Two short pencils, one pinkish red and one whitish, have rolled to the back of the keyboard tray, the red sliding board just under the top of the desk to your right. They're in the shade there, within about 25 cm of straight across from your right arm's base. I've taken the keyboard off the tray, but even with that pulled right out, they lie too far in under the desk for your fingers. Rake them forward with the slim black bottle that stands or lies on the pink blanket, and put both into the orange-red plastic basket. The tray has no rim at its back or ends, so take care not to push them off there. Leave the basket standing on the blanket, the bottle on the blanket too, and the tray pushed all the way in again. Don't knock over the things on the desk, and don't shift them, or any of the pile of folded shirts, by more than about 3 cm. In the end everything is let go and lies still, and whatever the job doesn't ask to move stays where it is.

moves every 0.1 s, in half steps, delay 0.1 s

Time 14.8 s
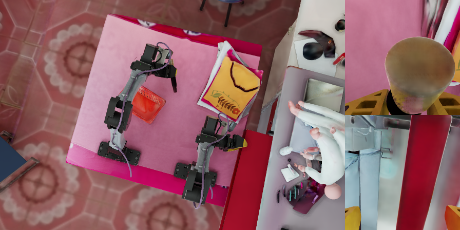C580 R577960297595526485527404507069 L500963383571570507569434470027

R475488500525510496500 L537494434458496502500
R480488504525512500500 L533492430459498504500
R483486507527514504500 L531490427457498505500
R483486516528514505500 L533488426459500504500
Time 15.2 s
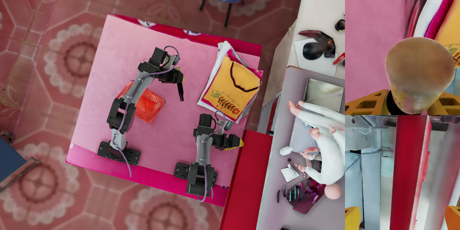C580 R573957298595526484527404503070 L507962373571570494569429484027

R486486512533518510500 L533484418457500505500
R488484507536524512500 L530482413454500507500
R488486504537524514500 L524480419458500507500
R490482503537526514500 L522478422463502507500
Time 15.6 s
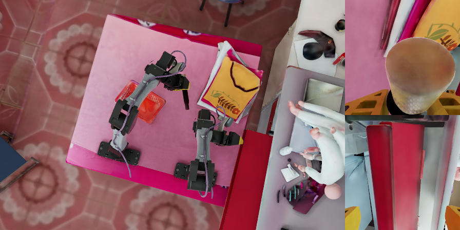C580 R572951300594530482528405491070 L513959362570569480570429496027

R490484499534528513500 L517480430467502506500
R492486498534528513500 L512480439472502506500
R491494496529524512500 L508482452479502502500
R494498497525522509500 L506484460485502501500
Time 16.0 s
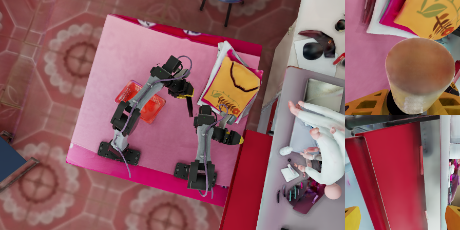C580 R571945302591536479531408476070 L517957353568567470571430504027

R496498500524520507500 L503486469489504501500
R498496505524520507500 L504488470492504502500
R500498504523520506500 L504488473494504501500
R500500504522518506500 L503488476494504501500
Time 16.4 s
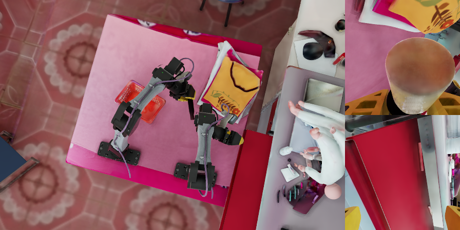C580 R570942302590539478531410469070 L519957350567566466571430506027

R499502507521516505500 L500488479
R501502511521514505500 L496488484
R501506511518514504500 L495490487
R502510508516512505500 L495490487
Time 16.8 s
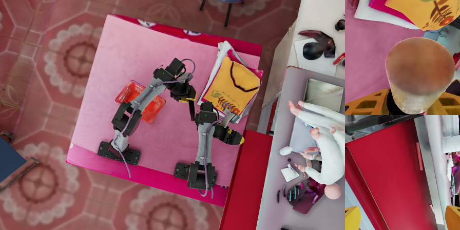C580 R571939303589540478530412464070 L520956349567566465572430506027

R500516504514512504500 L496492488
R500516504514512504500 L496492488
R500516504514510504500 L496492488
R500516504514510504500 L498492492
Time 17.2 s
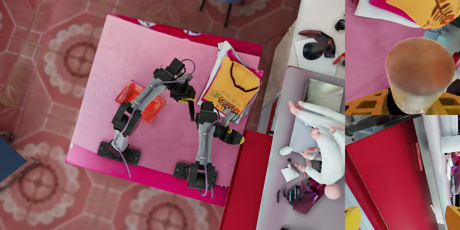C580 R571939303589540477530412463070 L519956348566566464572431507027

R498514505514510504500 L499492494
R499510507511506503500 L498492496
R499506507510504501500 L499494498
R500502504506502499500 L500494500
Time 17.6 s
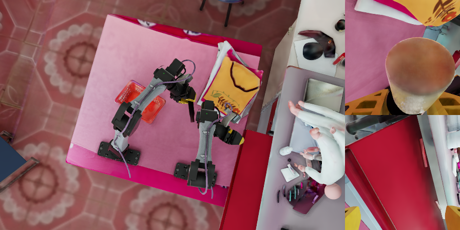C580 R571940303587543475531414459070 L519956347566565463572431508027

R500500504 L500494500
R502500504 L500494500
L500494500
L500494500
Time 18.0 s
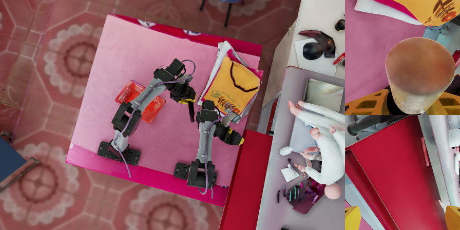C580 R571941303587543475530415456070 L519956347566565463572431508027

hold
hold
hold
hold
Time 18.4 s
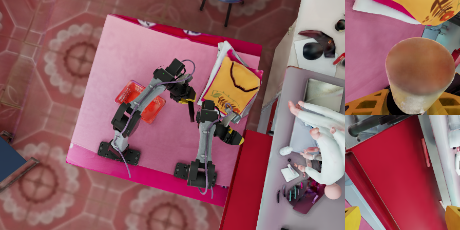C580 R571941304587543476530416455070 L519955347566565463572431507027

hold
R496502502497498504494
R495506503499496507494
R481512508504488516488
R470516512511482524488
R457516514520474528490
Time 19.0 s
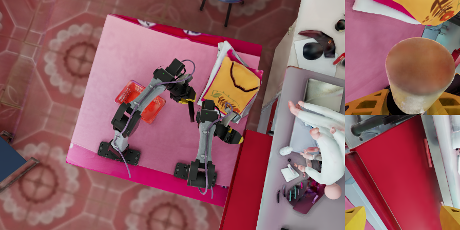C580 R570942304586546477533417456057 L519955347566565463572431507027

R449516516525468530500
R445522516525464530500
R445526516523462531500
R445528516523460531500
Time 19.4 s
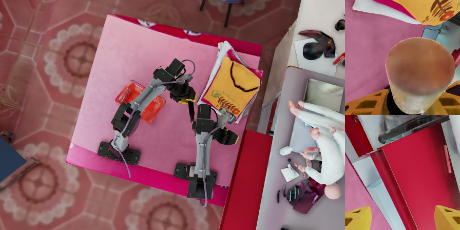C580 R564942306581558496548428450051 L519955347566565463572431507027

R444528519525458530500
R444528519525458530500
R442528520525456530500
R441524521525456530500
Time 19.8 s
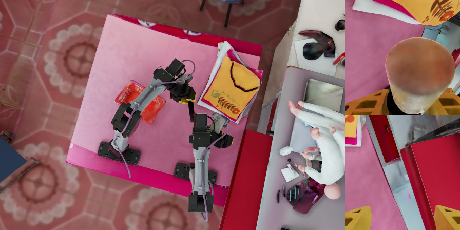C580 R557944307572567517565442451051 L519955347566565463572431507027

R439522522527454529500
R436520521528454530500
R434518522528454530500
R432514521530452530500
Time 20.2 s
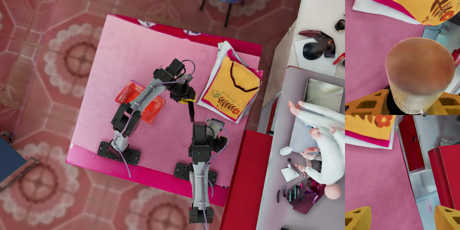C580 R550946307559571538580457457051 L519955347566565463572431507027

R430510522531452529500
R428506523532452526500
R426502524535452527500
R426498526536452524500
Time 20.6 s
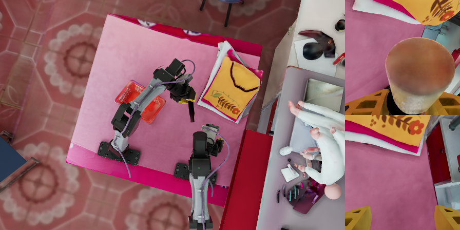C580 R542946306542570558591473468051 L519955347566565463572431507027

R422494528538452525500
R422488533542452523500
R421484536544452522500
R421482543550450521500
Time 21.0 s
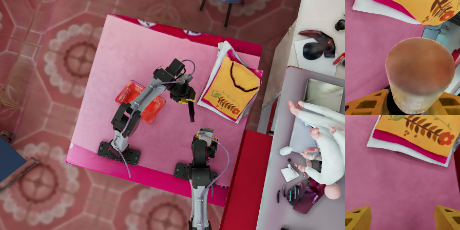C580 R534947307524564573597487480051 L519955347566565463572431507027

R423480546551452518500
R434478542544460515500
R447480537535468511500
R456484533530474509500
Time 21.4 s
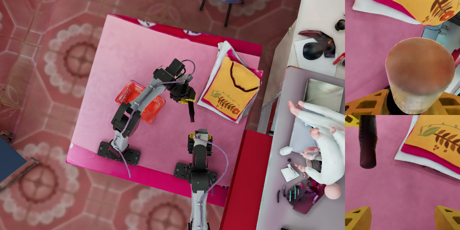C580 R527949310508553584600496493051 L519955347566565463572431507027

R461490528526476506500
R463492524523478506500
R466486521522480504500
R469486519520482503500
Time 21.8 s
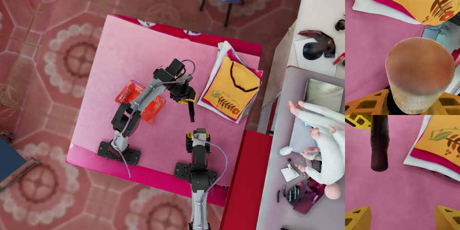C580 R524951312502550587600498499051 L519955347566565463572431507027

R475488516518484504500
R479492516516488505500
R479494516515488503500
R479488516515488503500
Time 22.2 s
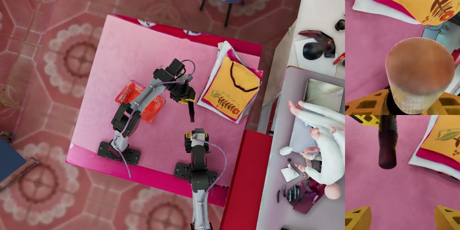C580 R523953313499550587600498502051 L519955347566565463572431507027

R481482515518488504500
R481478515518488504500
R483480514518488504500
R481480515515488503500
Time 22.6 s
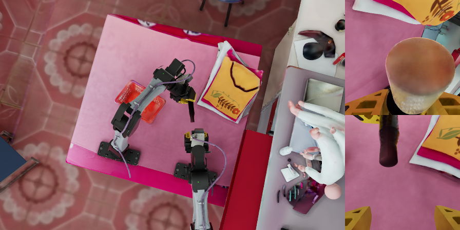C580 R523954313499550587600499502051 L519955347566565463572431507027

R483480514517488502500
R484480513514490501500
R490482510512494501500
R493488508507496501500
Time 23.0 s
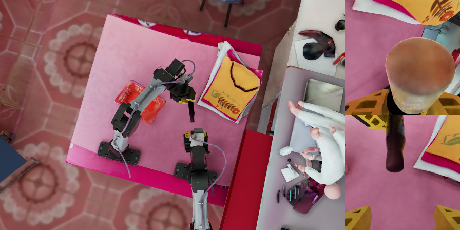C580 R521953314495545589600499505051 L519955347566565463572431507027

R496494505
hold
hold
hold
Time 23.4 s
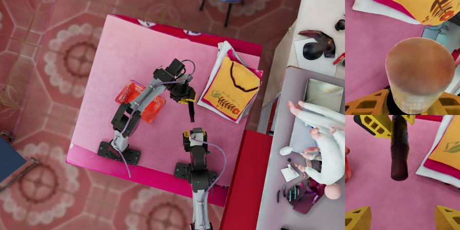C580 R520951315494543590600499507051 L519955347566565463572431507027

R504502498
R504502498
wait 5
R501494506503502501500
R500484513507502501500
R500470534516502500500
R499458553522504502500
